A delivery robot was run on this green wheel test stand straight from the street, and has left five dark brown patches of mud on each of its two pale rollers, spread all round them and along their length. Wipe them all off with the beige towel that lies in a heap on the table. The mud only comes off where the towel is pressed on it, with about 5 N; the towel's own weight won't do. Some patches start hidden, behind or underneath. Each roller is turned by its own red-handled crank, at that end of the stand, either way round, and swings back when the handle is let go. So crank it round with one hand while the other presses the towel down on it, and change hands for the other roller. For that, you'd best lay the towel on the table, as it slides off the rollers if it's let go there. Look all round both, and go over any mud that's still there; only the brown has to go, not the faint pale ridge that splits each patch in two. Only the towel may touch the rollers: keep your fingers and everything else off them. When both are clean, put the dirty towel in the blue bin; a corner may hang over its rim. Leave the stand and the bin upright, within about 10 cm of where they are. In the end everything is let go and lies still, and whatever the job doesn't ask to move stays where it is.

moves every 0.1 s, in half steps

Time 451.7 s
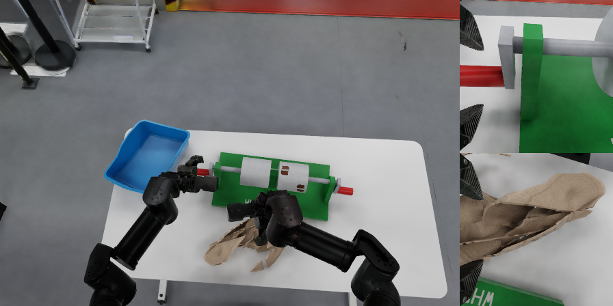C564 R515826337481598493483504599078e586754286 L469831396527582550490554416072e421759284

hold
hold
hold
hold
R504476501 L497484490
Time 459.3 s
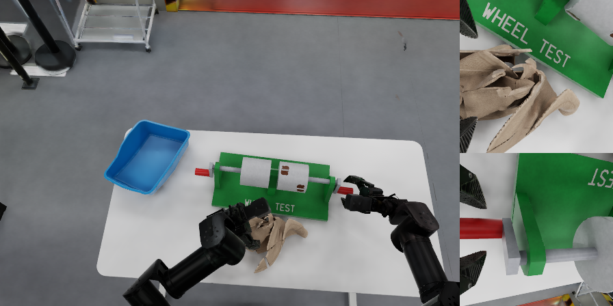C564 R597830376464577553512447584059e617748262 L518827339541590514532500405096e443774273

hold
R500500500502500501460 L501502498500500500460
R500500500502500501460 L501500498500500500460
R501502498500500500460 L499502498500500500460
R502500499500500500467 L499504496498500501460
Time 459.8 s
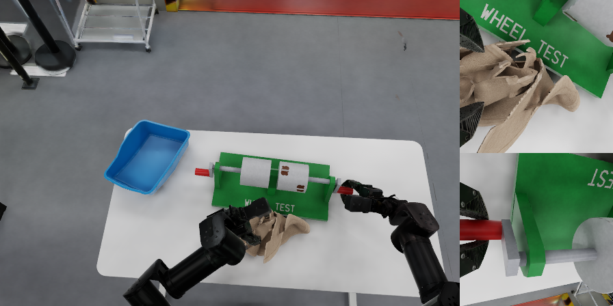C564 R597830376464576554512447584027e617748261 L519826340542590514532500405062e443774273

R500498500500500500474 L497506497498500501460
R500498500500500500474 L497506497498500501460
R500500500500500500474 L496506495498500501460
L496506495498500501460
L496508495498500501460
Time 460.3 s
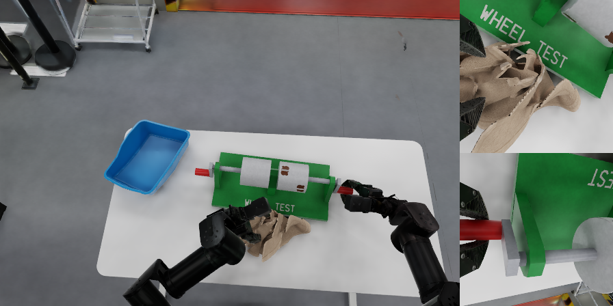C564 R597830376464576554512447584027e617748261 L519826340542590515532501405055e443774273

L496508495
L496508493
L496508493
L496508493
L496508493
L496508493
L496508493
L496508493
L496508493
L498480494501498496490
L499452496504496493490
L501416504509496487490
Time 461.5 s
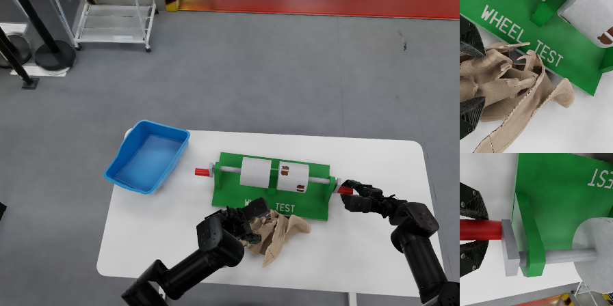C564 R597830376464576554512447584027e617748261 L519822338544588515533500406053e442775273

L503390512514496483490
L509380523515494481490
L513382530513492482490
L521390550512488484490
L531396564510488485490
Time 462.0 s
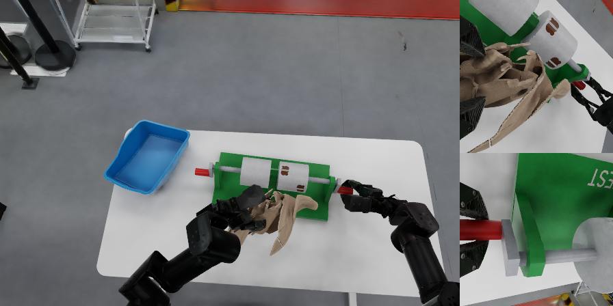C564 R597830376464576554512447584027e617748261 L523794345556578528540503409053e443770278

L535410577508486485490
L535420586507484488490
L532440576504484491490
L528454569504484491490
L519458567502482493490
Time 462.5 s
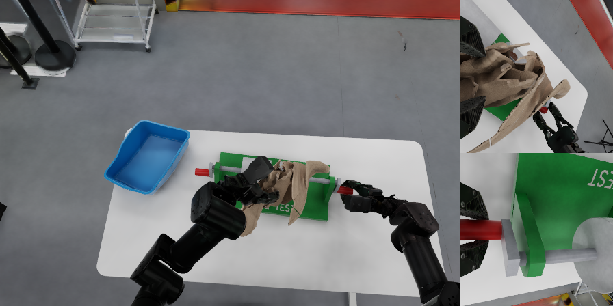C564 R597830376464576554512447584027e617748261 L532780364559572538552502415052e451761287

L510468543501488498490
L505480546500486500490
L513498552498482499490
L511492559499482496490
L506494550499486498490
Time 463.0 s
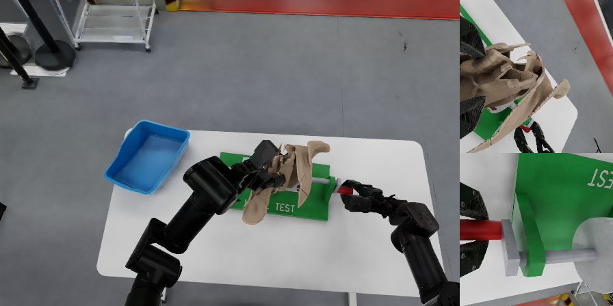C564 R597830376464576554512447584027e617748261 L535779375555571544563500422052e451751295

L504496534500490500490
L502504520
L501510512
L500514508e483490507
L498514509500498500490e479488508
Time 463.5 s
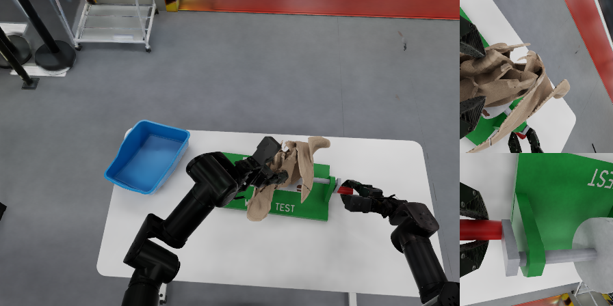C564 R597830376464576554512447584027e617748261 L537781379554571545565499424052e450747297

L491512513
L496510509
L498510509
L498510507e483486507
L495508504e483486507
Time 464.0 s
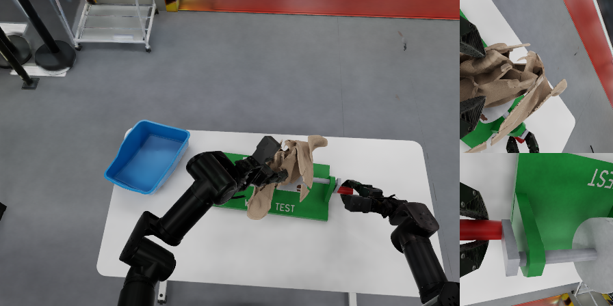C564 R597830376464576554512447584027e617748261 L537783380554570546565499424052e447746298

L490508503
L490508503
L490506503
L490506503
L490506503
L490506503
L490506503
L490506495506494505490
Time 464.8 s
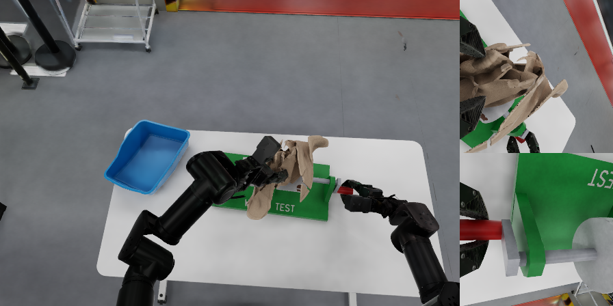C564 R597830376464576554512447584027e617748261 L537783380554570547566500425052e447746298

L488506489510490507490
L493504477515488510490
L495502468520488513490e494534481
L500504463520488513490e493532481
L497506468522488512490
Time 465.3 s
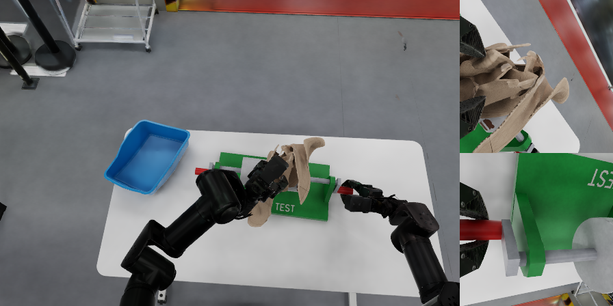C564 R597830376464576554512447584027e617748261 L534783375539566564574519435052e447754293

L500512473519490509490
L506518477514494506490
L504516484512494507490e490506495
L504512486508496506490e485494504
L498514494506498507490
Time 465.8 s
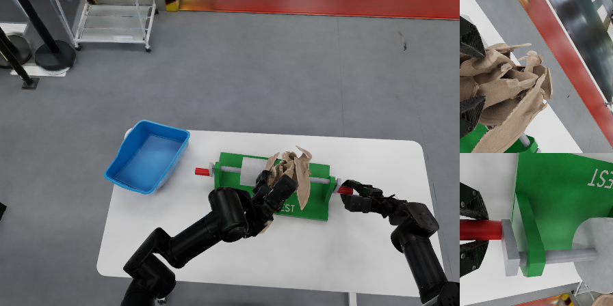C564 R597830376464576554512447584027e617748261 L535787371532560573576530443051e447758290

L496512499507496504490
L494514495507496504490
L496516493507496504490e488498501
L496514495503498503490e484490509
L496510499
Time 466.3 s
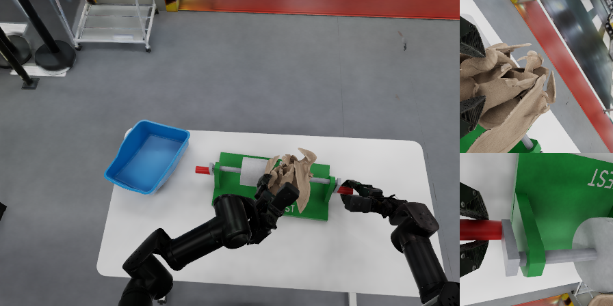C564 R597830376464576554512447584027e617748261 L535789369528557577577534446051e445759290

L493504504
L493502504
L493502504
L495502504
L495502504
L494502502
L494502502
L496502501
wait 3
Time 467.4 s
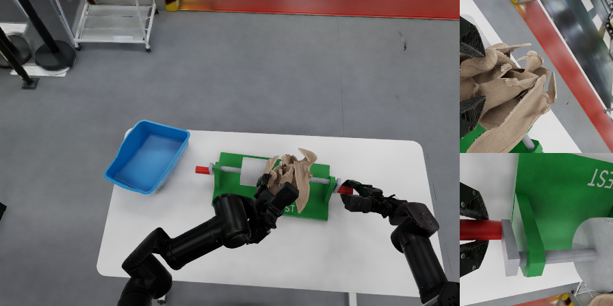C564 R597830376464576554512447584027e616748262 L535790369528557577577535446051e445758290

R503492524 L504500501
R506486548 L512500499
R507474560 L518500499
R506464558 L524498497
R506454548 L522500496e504482513
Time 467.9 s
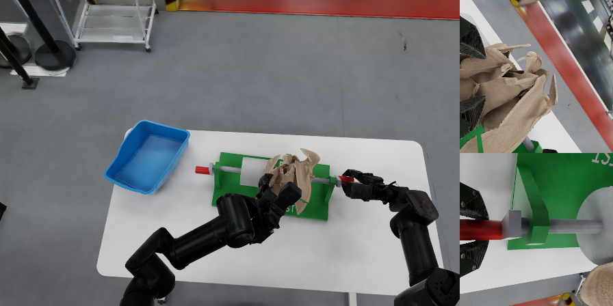C564 R598828385464577553512448584027e610748271 L536790370527557577577536447051e447758290

R504450543 L520502496e498480515
R502448529 L516504499
R502446520 L515506500
R499440511 L514504498
R496438501 L511502495
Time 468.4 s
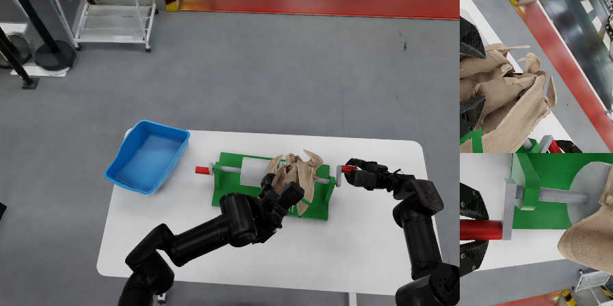C564 R599816390464577553512448584027e611744274 L538791371527557578577536447051e447755292

R494444487 L511502495e495484512
R494450479 L511502495e494480514
R492458467 L509502495
R490466459 L509504495
R491478455 L509502495
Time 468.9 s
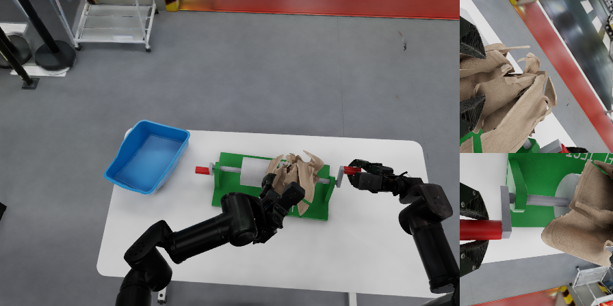C564 R598804383464576554513447584027e621740263 L539791371527557578577536447051e446753294

R490490459 L509502495
R492496465 L508502493e496486509
R493500477 L508504493e495482510
R494504481 L509504495
R494506481 L509502495
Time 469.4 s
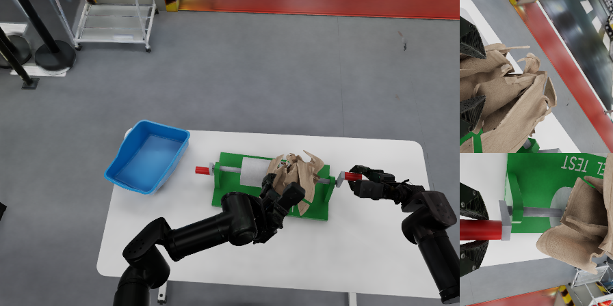C564 R597803377464576555513446583027e625736257 L539791371527557578577536447051e445750295

R494506479 L508502493
R494508479 L508504493
R494508479 L508504493
R494508479 L508504493e498486509
R495508483 L508504493e496482509
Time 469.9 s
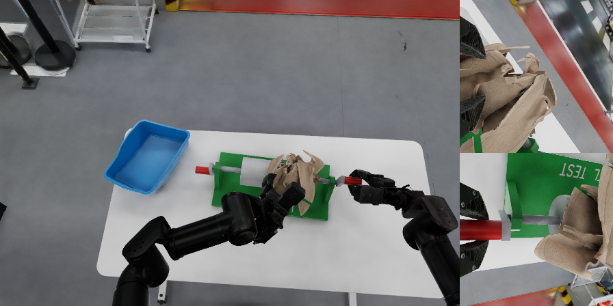C564 R597803373464576555513446583027e627735254 L539791371527557578577535447051e445749296

R497506488 L507502496
R496506493 L507502496
R496504495 L507502496
R496504495 L507504494
R496504495 L507504494
R497504497e497510497 L507504494
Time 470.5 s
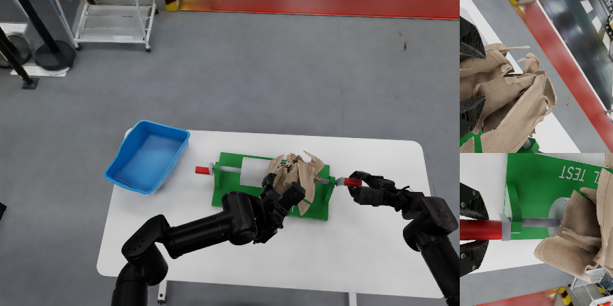C564 R596803372464576554513446583027e627734253 L539791371527557578577536447051e445748296

R498504499e497510497 L507504494
L507504494
L507504494
L507504494
R496514478 L501502496501500502490
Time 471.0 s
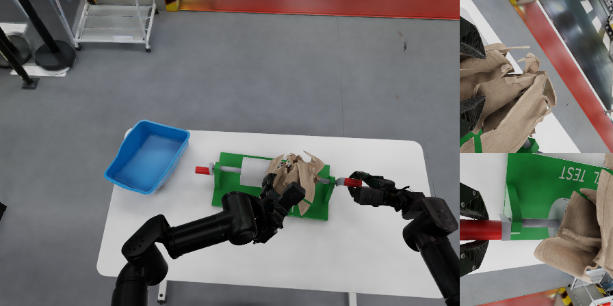C564 R596804372464576554513446583027e627735252 L539791371527557578577536447051e445748296

R492526459 L493502496503498503490
R491540448 L487502498504496505490
R491548453 L484500501504496505490
R493550469 L482500501504496505490
R496548478 L482500501504496505490
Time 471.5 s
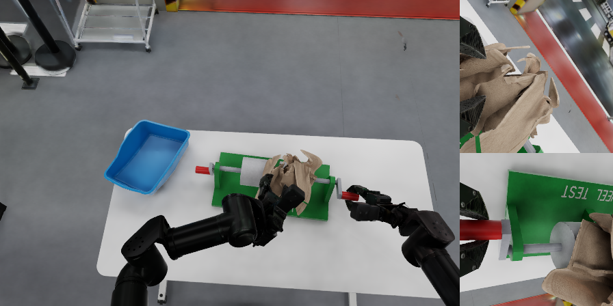C564 R595813363464576555513446583027e629734248 L536791370522555580577541451051e444748296

R497550488 L484502503504496505490e495490506
R498556494 L485502504504496505490e498488507
R500552508 L483500507506496507490
R501550518 L482500509506494507490
R503540526 L486498508506494505490
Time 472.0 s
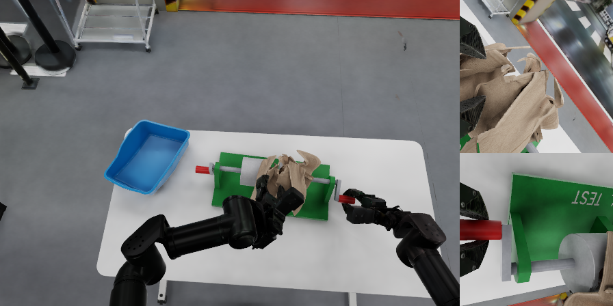C564 R595824365464576554512447584026e625741251 L532792371517554583576546454051e444747297

R502528529 L495498506503494503490
R503520526 L500496506505496503490
R501510516 L500494506
R500506515 L500492506e500486508
R501504516 L500492506e500484508
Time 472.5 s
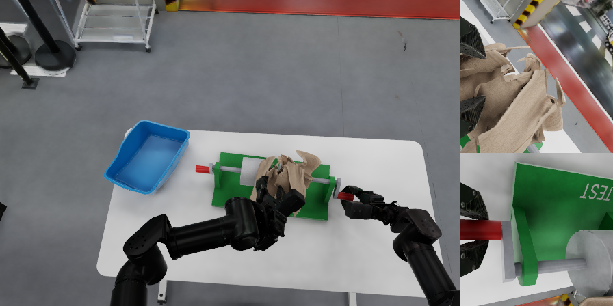C564 R596829370464576554512447584026e621745255 L532793370515553583576548456051e445747297

R501504518 L500492508
R501502518 L500492508
R501502518 L500492508
R501502518 L500492508
R501500516 L500492506
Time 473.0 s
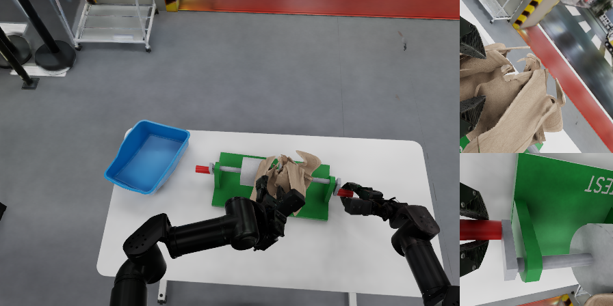C564 R596830373464576553512447584026e619747259 L532793371515553583576548456051e444746297

R501498510 L500492506
R500498506 L500492506
R499498504 L500492506
R499498504 L500492506
R499498504 L500492506
R499498502 L500492506
L500492506
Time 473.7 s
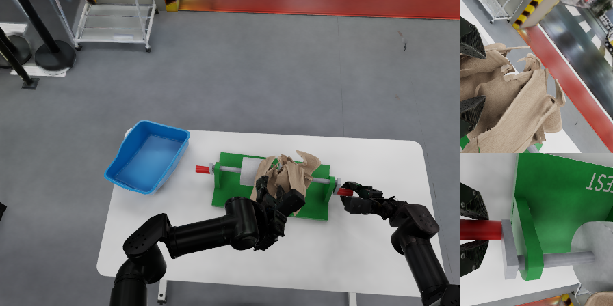C564 R597830374464576554512447584026e618748260 L532793371515553584576548456051e445746297

L500492506
L500492506
L500492506
L500492506
R503496524 L506496505
R506494548 L511500503
R509482560 L516502504
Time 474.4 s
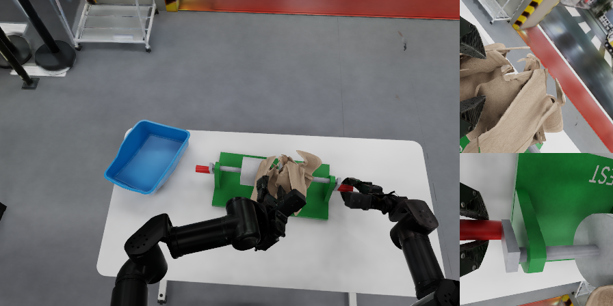C564 R597830379464577553512448585026e614749265 L532793371514553584576549457051e445746297

R509472560 L517504501
R508458556 L516504499503500497490
R508444556505502503490 L514502498
R506430550507502502490 L512502499
R506416548509502502490 L515500500501502498490
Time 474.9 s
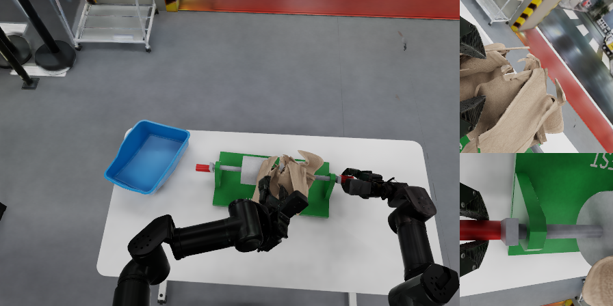C564 R598828385465580549511451587026e608748274 L534794371514551585576549458051e447747297

R500500500500500500490 L500500500500500500490
R500500500500500500490 L500500500
R501500496
hold
hold
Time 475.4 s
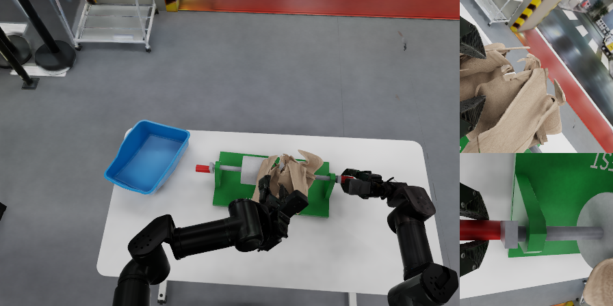C564 R598829385465580549511452587026e608748274 L534794372514551585576550458051e447747297

hold
R501498498505498503490 L504490493499500498490
R500498500512496505490 L506478486500498494490
R501502487509498504490 L510470483498500494490
R501508475 L515468479496502495490
R497504461 L516472489497502497490
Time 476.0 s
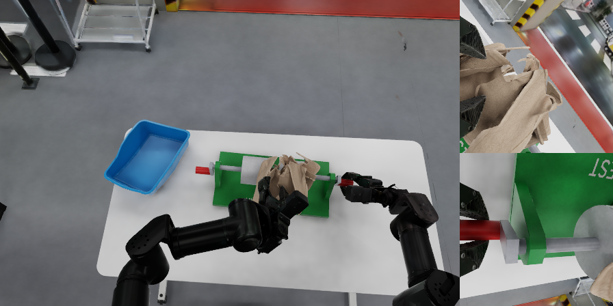C564 R597830382463577552511448585026e611749269 L533790369514552584577548458051e446747297

R497500453 L516482497497502497490
R496490449 L519486501495502497490
R496482449 L522488498
R497472455 L521486500497502497490
R499464461 L520490498e511478509
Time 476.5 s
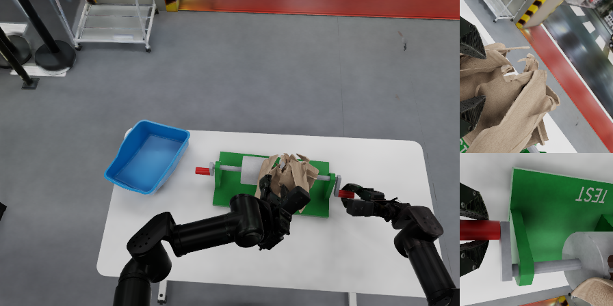C564 R596826370462577552511448585026e621745256 L534789370514555583577546457051e448745298

R499458469 L521486500497502497490e512474511
R500456477 L521488500496502499490
R502460487 L520488498
R502466493 L520488498497504497490
R502482493 L520488496495504497490
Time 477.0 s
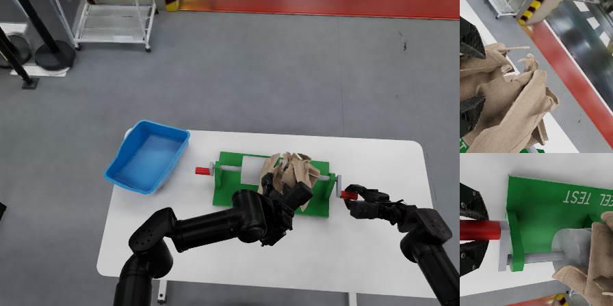C564 R595816366463576553511447584026e627738250 L536788371514558580577545455051e449741300

R501496489 L517488495496504499490
R498504480498504499490 L518486491497506497490
R498508471496506499490 L518488489497508497490e496478507
R496510464496504499490 L513488488497508497490e492476509
R495512462496504501490 L510488491498508499490
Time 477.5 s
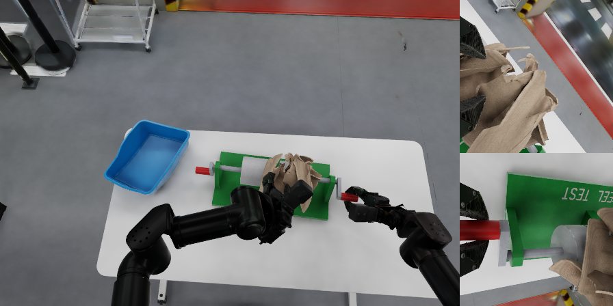C564 R594814363465576555514446583026e629734247 L537787370517560578575543450051e448738301

R493512462496506499490 L508492485498508499490
R493514462496506499490 L508492483499508498490
R493510462496504499490 L507494481499508498490
R494512464496504499490 L506494484499508498490
R496514470 L507494488499506498490
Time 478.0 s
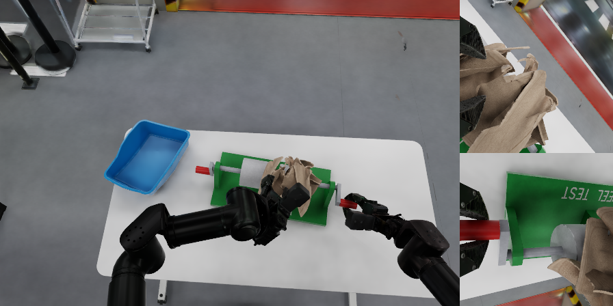C564 R593814357468575557519446582026e631728243 L536787367521561576572543446051e445737301

R496514472496502499490 L508494491501506498490
R496514472 L510496491501506498490
R496514472494502500490 L508498491e495486504
R497516476 L510500491e497486505
R496514478496502499490 L509498495500504500490
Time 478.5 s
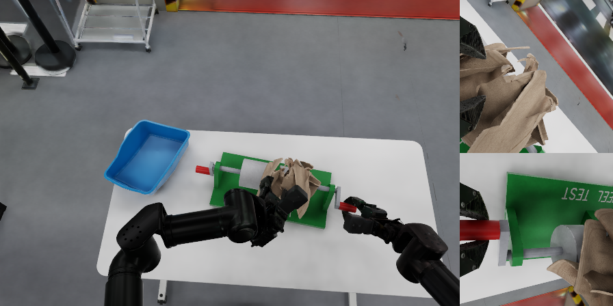C564 R592814355469576558520446582026e632726242 L535788366523561576572543445051e443736302

R499514484 L512500497
R501514487 L511500501
R501514489 L512498499
R501514489 L513496496
R501512489 L515494494
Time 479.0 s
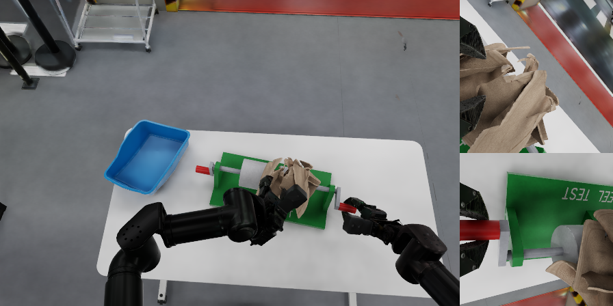C564 R592814354470576558521446582026e632726242 L535789367523561576571543444051e443735302

R501512489 L515494494
R501512489 L515494494
R501512489 L515494494
R501512489 L511494495
R501512489 L506496498
R501512489 L504498499
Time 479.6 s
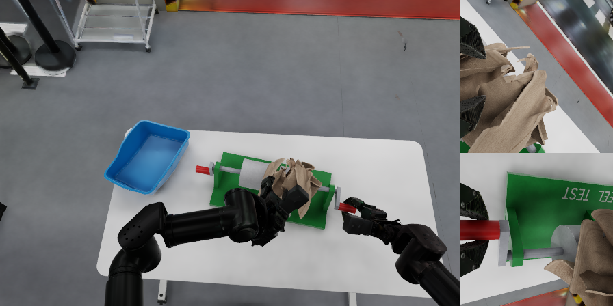C564 R592814354470576558521446582026e632725242 L537788366524561576571542443051e443735302

R501512489
R501512489
R501512489
R505484503496496501490 L502502501
R508458514 L502506501
R509460516 L499508502
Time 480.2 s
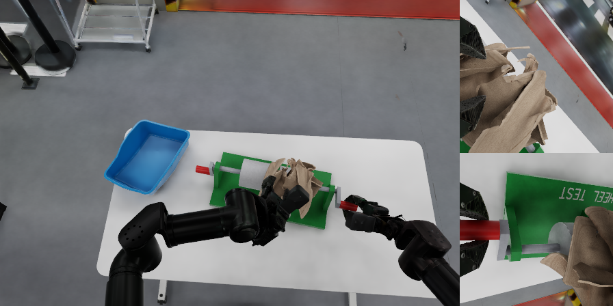C564 R592810355468577555519448583026e632725242 L537788366524561576571542443051e444735302

R512460526 L499512502
R511456532 L499514504
R515458544 L499516504
R515466546 L499516504500498500490
R517476551 L499512504
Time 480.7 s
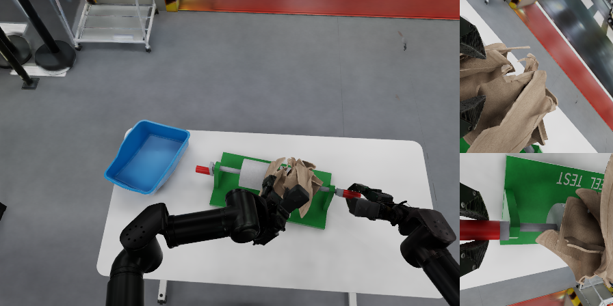C564 R594803363468577554519449584026e631728246 L538790368524560576571542444051e444736302

R518484555 L498516501
R518498555 L498516499
R517508553 L496520499
R516522547 L494520500
R514532542 L493520498497498503490
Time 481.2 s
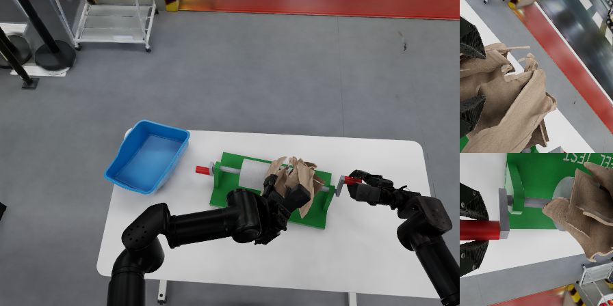C564 R597805375468577556519448583026e626737254 L539790368525559577572542445051e445736302

R511538532 L493520496
R510538522 L493520496
R508536514 L491520496
R506524507 L491522496
R505522503 L491522496
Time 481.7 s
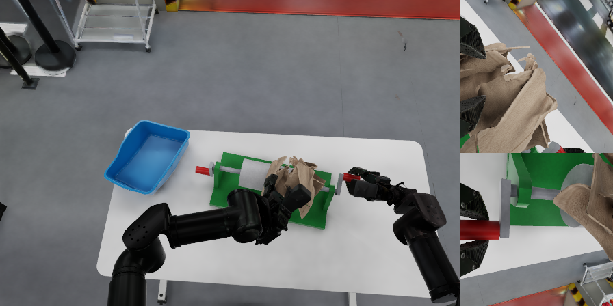C564 R598811380468576556519447583026e622742258 L539790369524559577572542445051e446736302

R504524501 L493520496e499494502
R504526499 L492520494e499494502
R504524499 L490522495
R504526499 L490522495
R504526499 L492520494
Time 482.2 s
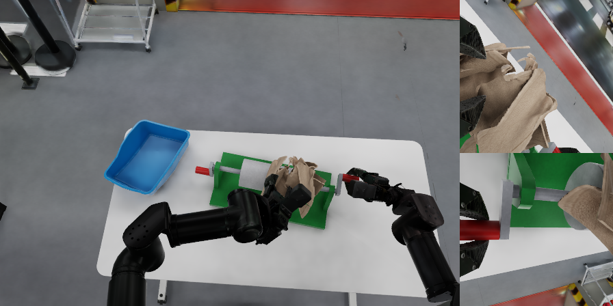C564 R598815381468576556519447583026e620744260 L539790369524559577572542445051e446735302

R503522497 L492522494
R503516497 L490522495
R503512497 L490522495
R503510497 L490522495
R503508497 L490520495
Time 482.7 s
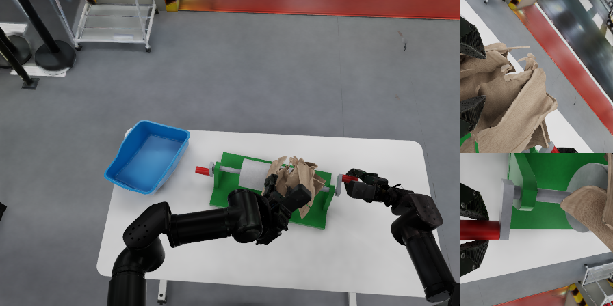C564 R598816381468576556519447583026e620744260 L539790369524559577572542445051e446735302

R503508497 L490520495
R503508497 L490520495
R503506497 L490520495
R503504497 L490520495
R503504497 L490520495
R503504497 L490520495
R502526491 L484520496
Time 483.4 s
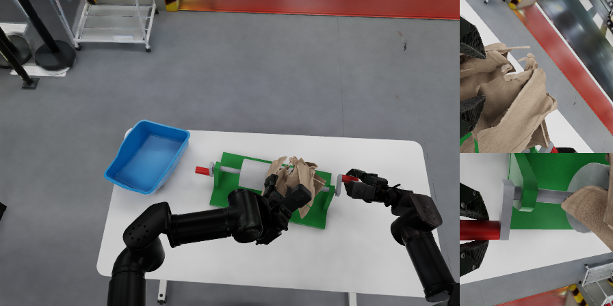C564 R598817381468576556519447583026e620745260 L540790369524559577572542445051e445735302

R500550485 L479520498
R499560473 L473522500
R496558466 L468522503
R495546460 L468522503
R500500500 L500500500500500500490
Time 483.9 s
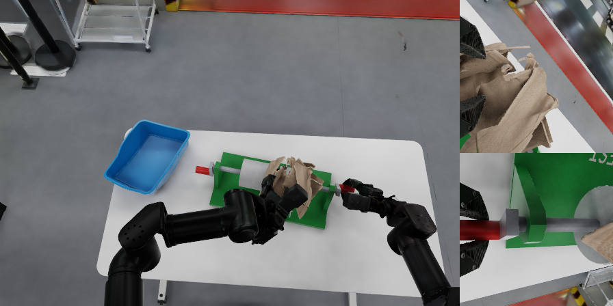C564 R597827375468576556519448583026e619747258 L538790368525559576572541444051e443735302

R500500500 L500500500
R502492506
R501496498 L494504502
R502492499 L494504502
R501490502 L494504502
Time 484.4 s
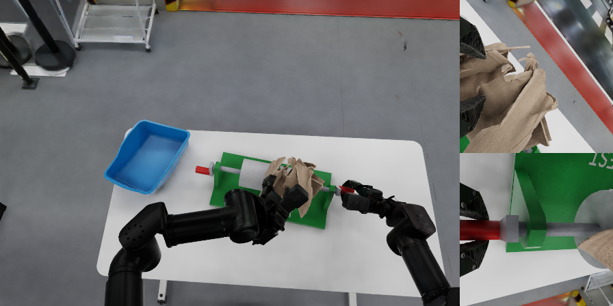C564 R597828374468577555519449584026e619747257 L538790368526559576572541444051e443735302

R502490506 L494504502
R502488506 L494504502
R502488506 L496502501
R502488508 L496502501
R502488506
R502490506
R502490506
R502490506
R502490506
R502490506
R502490506
R501496496506500500490 L496504501
R500504485506500500490 L492506502
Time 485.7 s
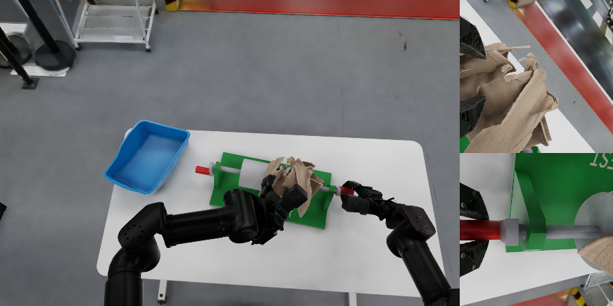C564 R596828374468576557519447582026e620747256 L537790368525559577572541444051e443735302

R496508472 L486512502
R494506466 L482520501499498502490
R493500460 L483522499
R492494459 L483522499
R493484460 L485522498495500504490
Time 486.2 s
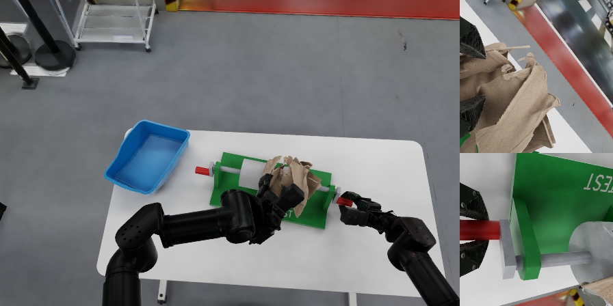C564 R594829364468576557519447582026e625743249 L535790369525558577572542445051e441735302

R494478464 L485522500495500506490
R495468468 L484520501495498506490
R496462472 L484520501495498506490
R498456480 L485520500495498506490
R500452485 L487520499497498505490
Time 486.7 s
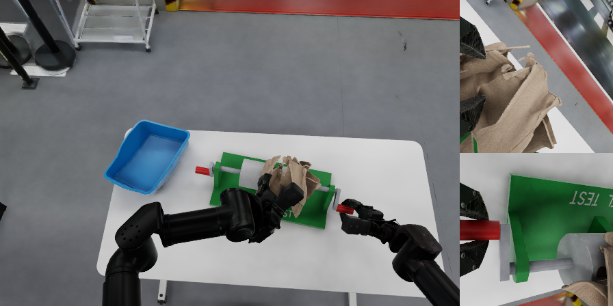C564 R592823356468576556519447583026e630734243 L534790370524560577572542445051e441735302

R502446493 L487520499
R504444499 L487520498
R505444509 L489522497
R506444515 L488522495
R509446523 L490524493495500504490
